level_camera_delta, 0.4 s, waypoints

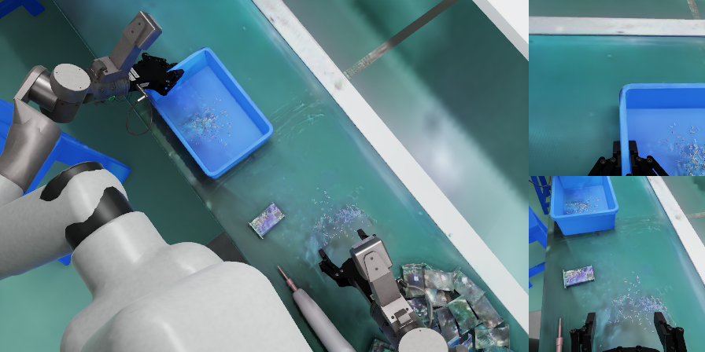R 139 965 88, -35 64 68, 89 0 46, 69. L -175 1025 444, 61 67 42, 61 -6 -79, 9. Camera 1081, 0 98 22, 100 0 0

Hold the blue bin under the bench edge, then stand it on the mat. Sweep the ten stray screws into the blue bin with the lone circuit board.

R500500500500500500501 L501503500500500500491
